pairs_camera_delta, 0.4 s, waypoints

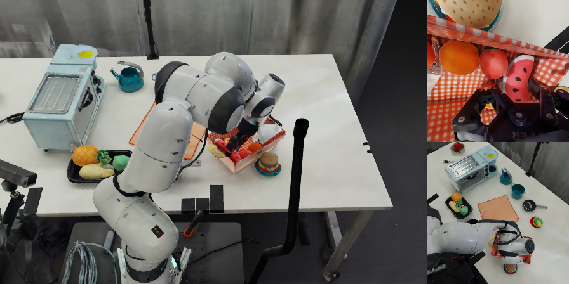R 72 38 1420, -40 72 56, -54 31 -78, 62. Camera 1157, 0 -65 -76

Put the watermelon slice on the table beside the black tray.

position x=-1 y=+1 z=+3 rotation rx=+0.1 ry=+0.1 rz=-0.1 grip=-4
